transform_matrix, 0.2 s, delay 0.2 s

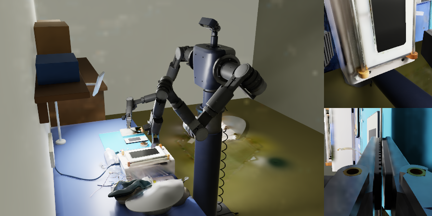R 482 -279 43, 27 91 -31, 0 -32 -95, 2. L 509 323 227, 0 -47 -88, -9 -88 47, 73. Camera 944 1676 920, -32 -88 -34, -94 34 0
right matrix: 0.962 -0.003 0.271 0.482 -0.258 -0.324 0.910 -0.279 0.085 -0.946 -0.312 0.043; gripper: 0.002
left matrix: 0.996 -0.086 0.005 0.509 -0.073 -0.879 -0.472 0.323 0.045 0.470 -0.882 0.227; gripper: 0.073

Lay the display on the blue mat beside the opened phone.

right matrix: 0.963 -0.011 0.269 0.483 -0.258 -0.320 0.912 -0.279 0.076 -0.947 -0.311 0.028; gripper: 0.000
left matrix: 0.996 -0.088 0.006 0.509 -0.075 -0.877 -0.475 0.320 0.047 0.473 -0.880 0.226; gripper: 0.075
